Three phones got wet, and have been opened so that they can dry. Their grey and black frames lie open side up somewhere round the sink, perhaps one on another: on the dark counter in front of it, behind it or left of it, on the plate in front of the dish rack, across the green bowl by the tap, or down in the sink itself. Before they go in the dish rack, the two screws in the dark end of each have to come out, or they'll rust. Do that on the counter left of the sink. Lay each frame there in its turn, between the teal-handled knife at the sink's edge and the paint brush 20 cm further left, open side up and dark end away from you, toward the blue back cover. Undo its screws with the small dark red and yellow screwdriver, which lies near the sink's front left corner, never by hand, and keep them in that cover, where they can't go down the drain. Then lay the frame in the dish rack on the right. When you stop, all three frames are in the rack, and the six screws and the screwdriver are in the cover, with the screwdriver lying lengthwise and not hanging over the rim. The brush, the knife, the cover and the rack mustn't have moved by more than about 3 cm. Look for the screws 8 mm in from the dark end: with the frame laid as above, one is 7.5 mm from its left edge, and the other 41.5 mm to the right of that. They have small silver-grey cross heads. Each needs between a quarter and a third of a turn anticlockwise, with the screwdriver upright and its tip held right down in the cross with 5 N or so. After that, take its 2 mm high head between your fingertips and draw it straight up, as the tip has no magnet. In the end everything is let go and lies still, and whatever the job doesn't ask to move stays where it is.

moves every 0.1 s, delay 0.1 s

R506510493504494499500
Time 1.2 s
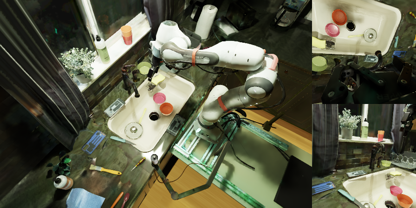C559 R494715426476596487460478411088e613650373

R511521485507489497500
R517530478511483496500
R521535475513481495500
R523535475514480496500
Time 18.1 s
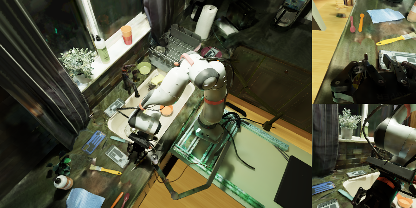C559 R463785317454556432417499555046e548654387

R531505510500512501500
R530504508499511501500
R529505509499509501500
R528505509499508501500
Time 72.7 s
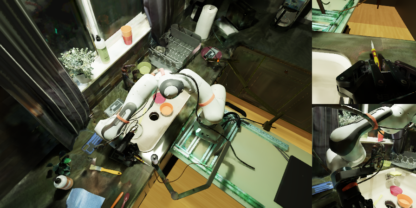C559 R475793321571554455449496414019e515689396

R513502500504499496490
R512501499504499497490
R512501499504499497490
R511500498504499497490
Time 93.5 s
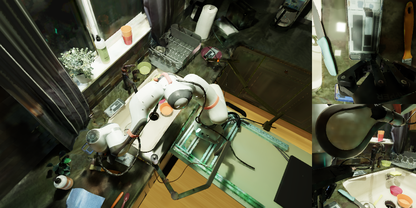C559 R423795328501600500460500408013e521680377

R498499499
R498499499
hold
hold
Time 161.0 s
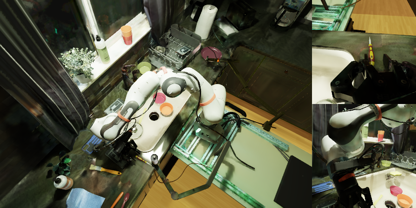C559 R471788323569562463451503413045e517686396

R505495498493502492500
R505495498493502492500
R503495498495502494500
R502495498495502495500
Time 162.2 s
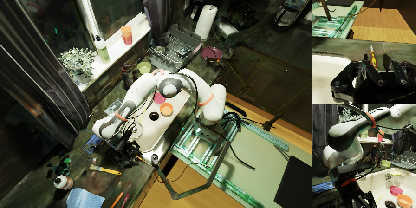C559 R475788323576550458451500413046e514692398

R498497500
hold
hold
hold
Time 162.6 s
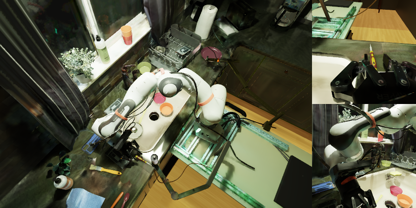C559 R474787323575550457450500413046e514692399

hold
hold
hold
hold
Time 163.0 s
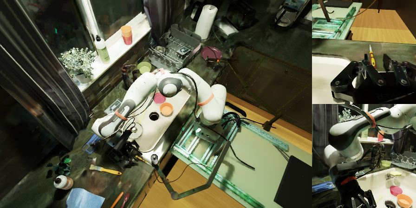C559 R474787322575550457450501414046e514692399

R505506498500499500500
R508510496
R511513495500498501500
R511513495
R508514497
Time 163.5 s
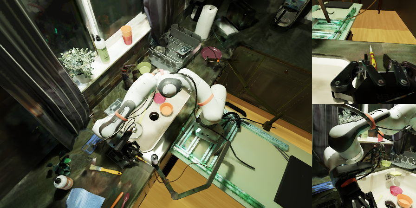C559 R476789321577548457450501413046e514693398

R505515499
R503516500500499503500
R502515501500499503500
R502516502501499503500
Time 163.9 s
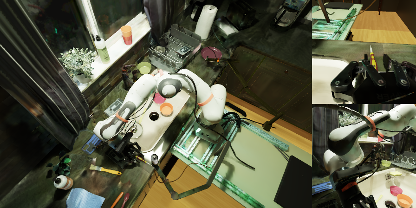C559 R477790320577547457450501413046e513694398

R501517502501499504500
R500516503501498504500
R500515503501498504500
R500513504501498504500
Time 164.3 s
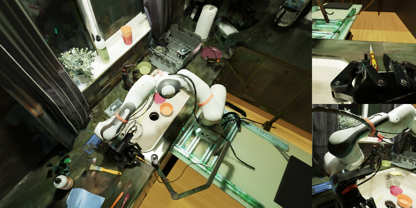C559 R478792320577546456450502413046e513695398

R499512504501498505500
R498511504501498505500
R498510504501498505500
R499510505501498505500
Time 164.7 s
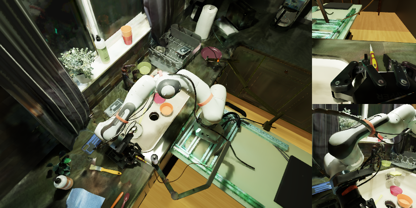C559 R477793320577547456450501414046e513695398

R500509505501498504500
R501506504501498503500
R502502503
R502502503
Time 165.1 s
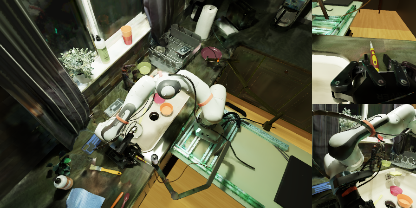C559 R477795320576549457451500413046e513695398

R502502503
R502502503
R502502503
R502501503
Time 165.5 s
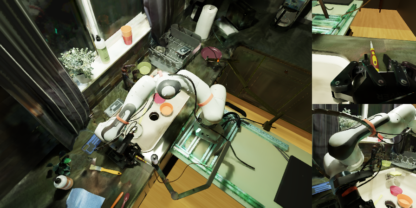C559 R477795320576550458451500413046e513695398

R501501502
R501501501
hold
hold
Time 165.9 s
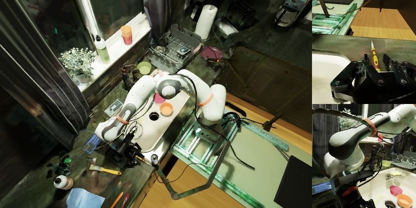C559 R477795321576550458452500413046e513694398

R500501500500500499460
R500501500500500499460
R500502500500500499460
R500500499500500499467
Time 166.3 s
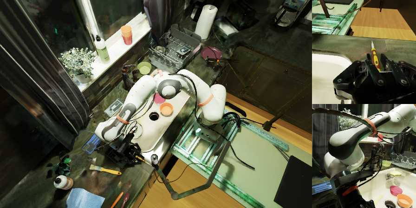C559 R477795321576550458452500412023e513694397

R499498499500500499477
R499498498500500499481
R499498498500500499481
R499498498500500499481
R499498498
R499498498
R499498498
R499498498
R499498498
R499498498
R499498498
R499498498
R499498499
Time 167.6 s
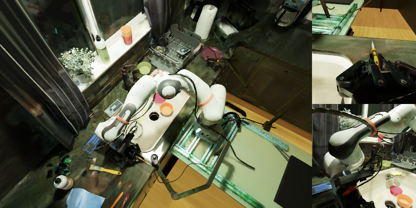C559 R477795321576550459452500412019e513694397

R499498499
R498498499
R498498499
R498498499
R495479500501501502490
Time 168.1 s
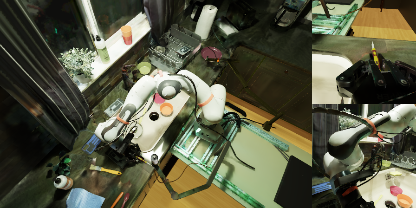C559 R477794321576550459452501412019e513693397

R492460501502501504490
R484455505507501511490
R479455508511501517490
R476461512515501522490
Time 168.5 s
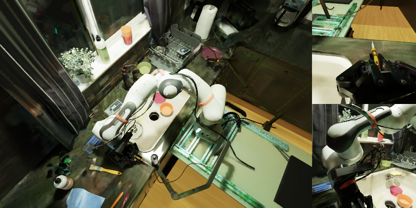C559 R472786321573556460451501413019e516689396

R475469514517501525490
R476477514518501526490
R478481515518502526490
R477485516518502526490
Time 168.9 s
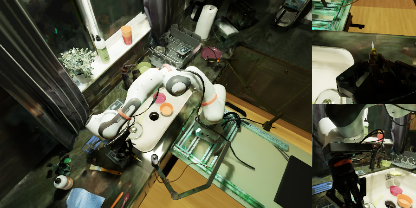C559 R462777323557576470450503414019e523677392

R476487519518502526490
R475490521518502526490
R474491521518502526490
R473494521517502526490
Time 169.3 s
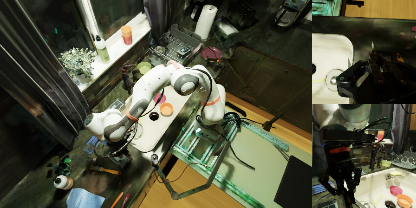C559 R452772327536592483447505415019e529669388

R472495521517502526490
R471497521516502526490
R471499520516501526490
R471499520515501526490
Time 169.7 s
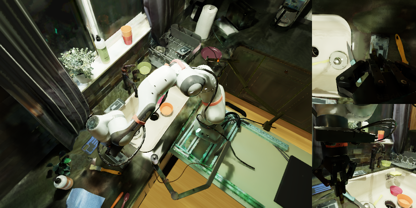C559 R441771332512599498444506418019e534664384

R471499519515501526490
R472499518514501525490
R476498516513501523490
R483499513510500519490
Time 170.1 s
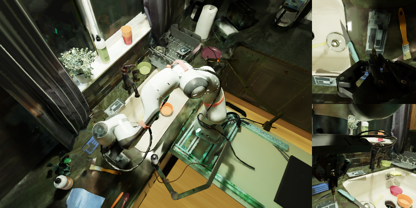C559 R429771336488598514441504420019e536663380

R488499511508500516490
R492500509506499513490
R494501508505499511490
R497501506504499510490
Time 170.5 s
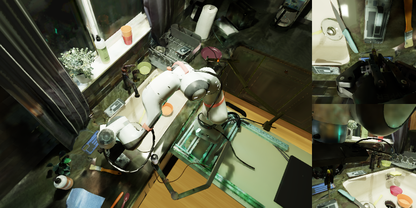C559 R423770339475594522439503421019e536663378

R498502505503498508490
R502505503502498506490
R505508502501498504490
R507509501500498502490
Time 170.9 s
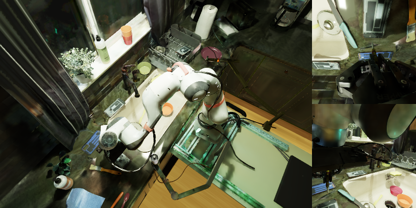C559 R421771340470592526438502421019e536663377

R508509500499497501490
R507509499499497501490
R507508498499497501490
R507507498499497501490
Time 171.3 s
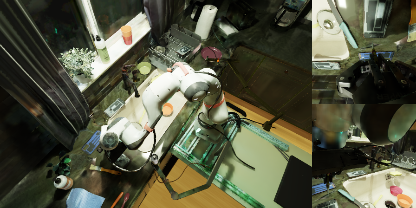C559 R421771341469591526438502421019e536663377

R507507498499497501490
R507506498499497501490
R507506498499497501490
R507505499
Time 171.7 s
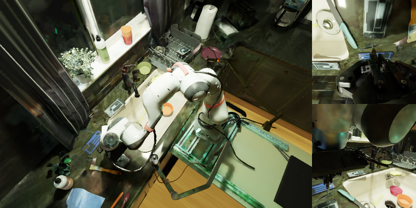C559 R422773340468591525439501421019e536663377

R505502501
R504498502
R502496502
R501495502
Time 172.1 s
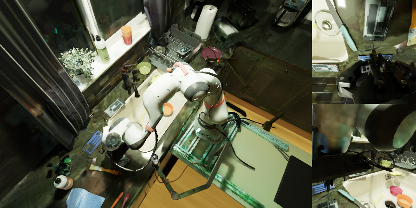C559 R423774340468591525440501420019e537663377

R500497501
hold
hold
R500502501
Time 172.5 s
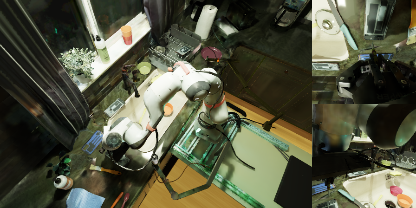C559 R423773340467591525440501420019e538662377

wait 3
R499501498
R499501498
R499501498
R499501498
R500500498
R501499498
R501501498
R501502498
R500503499
R500505499
R500506499
R500507499
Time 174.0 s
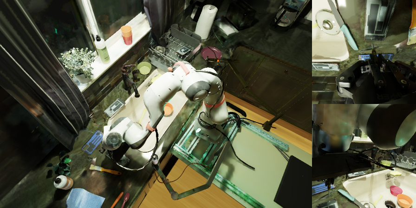C559 R423773340468591525440501420019e538662377

R500508499
R499508499
R499506499
R499504499
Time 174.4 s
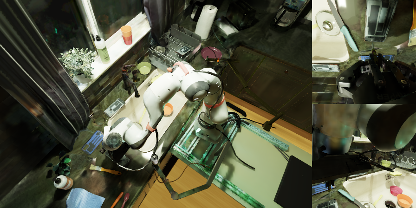C559 R424775340468591525440501420019e537662377

R499503500
R499502500
R499502500
R499502500
R499502500
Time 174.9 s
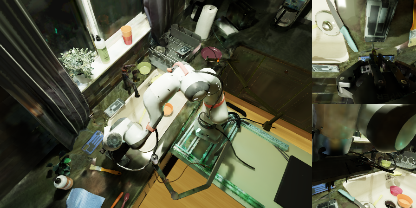C559 R424775340468591525440501420019e537663377

hold
hold
hold
hold
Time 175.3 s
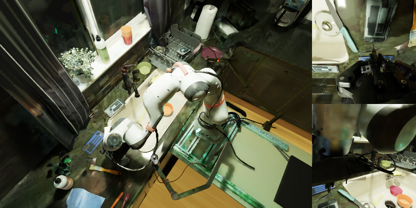C559 R423776340468591525440501420019e537663377

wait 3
R500500500
R500501501
R500502501
R500503501
R500503500
R501504500
R501504500
R501504500
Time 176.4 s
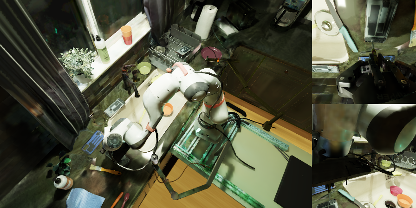C559 R423776340468591525440501420019e536663377

R501503500
R501502500
R501502500
hold
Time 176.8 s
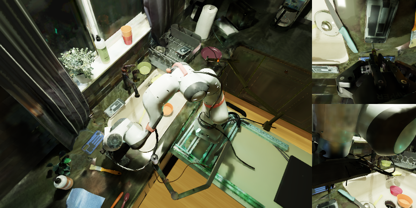C559 R423777340467591525440500420019e536663377

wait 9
R504503500
R507504500500500498490
R510506500500497497490
R513507500500494497490
R513507500500490496490
R512507501500486496490
R511507503500482496490
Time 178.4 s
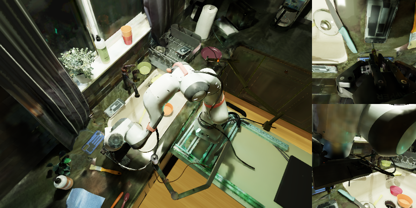C559 R424777340466591523445501416019e537662378

R510507503500479496490
R510507503500476497490
R510507503500475497490
R510507503500474497490
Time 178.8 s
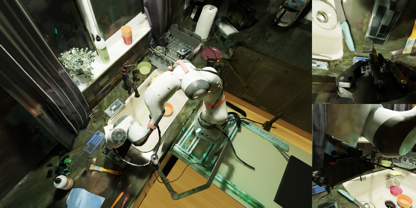C559 R424777340462591515464500407019e538661380

R510507503500473497490
R510507503500473497490
R510507503500473497490
R509507503500474496490
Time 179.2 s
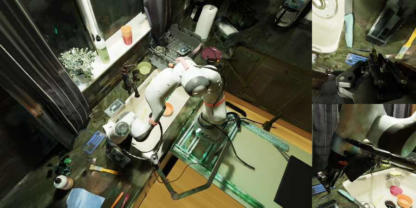C559 R424777340459591505489500401019e539660384

R509507503500474496490
R508507503500474496490
R506507502500474497490
R505507501499474497490
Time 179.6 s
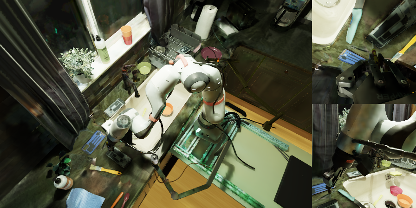C559 R425777340460591495515501401019e539660389

R503507500499473497490
R503507500499473497490
R502507500499473497490
R501507500498473498490
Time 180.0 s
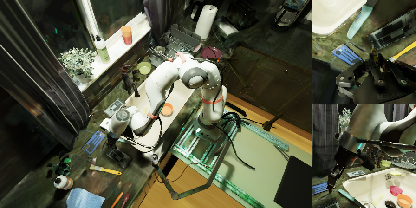C559 R425777341462592486539502408019e538662396

R501507500498473497490
R501507500498473497490
R500507500498473497490
R499507500498473496490
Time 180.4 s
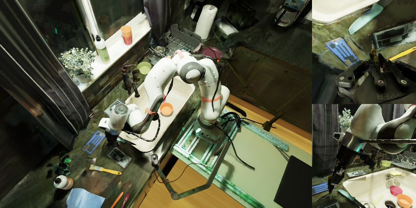C559 R425777341466591477561502421019e537665404

R499507500498473496490
R499507500498473495490
R499507501498472495490
R499507501498472495490
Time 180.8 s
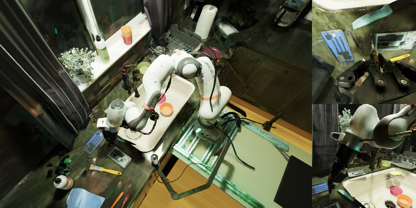C559 R425777341473591470579503438019e534669411

R499507501497472495490
R499507502497472496490
R499507502497472496490
R499507503497472496490
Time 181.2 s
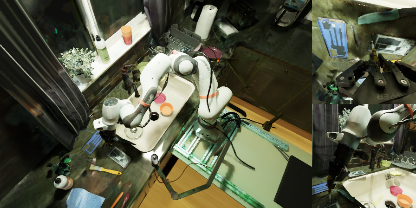C559 R424777340482592465592503460019e531675417

R499507503497472496490
R499507503497472496490
R499507504496472496490
R498507504496472496490
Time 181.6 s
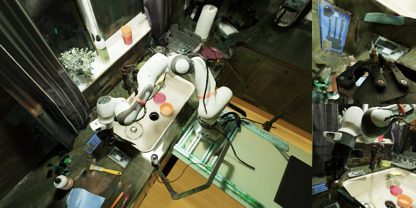C559 R424777340492592462599502485019e528681420

R498507503497472496490
R498507503497472496490
R497507503497472496490
R497507503497472497490
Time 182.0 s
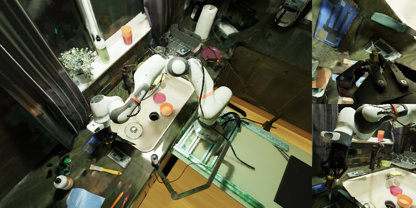C559 R424777340503592462599501511019e524687420

R497507503497472497490
R497507503497472497490
R497507504497472497490
R496507504498476497490
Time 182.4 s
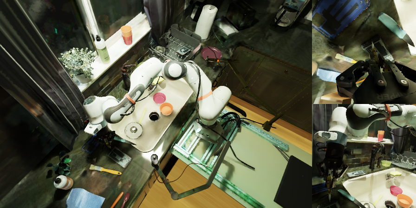C559 R424777340514592464593500536019e520691417

R495507505498480498490
R495508506498486498490
R495508507499491499490
R495508508499494499490
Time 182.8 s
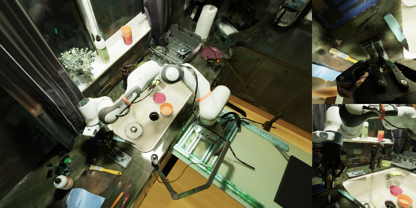C559 R424777339520591465587499549019e517695414

R495508509499496499490
R495508509499497499490
R495507509499497499490
R495507509499497499490
